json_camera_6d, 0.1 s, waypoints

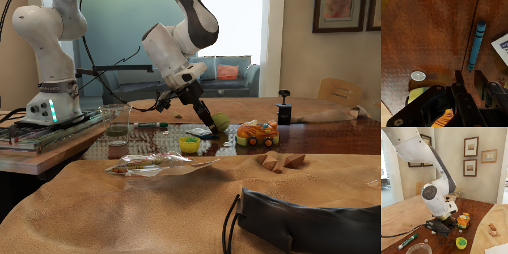R 73 8 929, 54 80 24, -5 -25 97, 22. Camera 273, -1 -97 -25
{"arm": {"position": [0.073, 0.008, 0.929], "rotation": [-0.838, 0.537, 0.102, -0.045, -0.254, 0.966], "gripper": 0.022}}

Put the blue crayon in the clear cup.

{"arm": {"position": [0.040, -0.001, 0.932], "rotation": [-0.835, 0.541, 0.100, -0.047, -0.251, 0.967], "gripper": 0.022}}
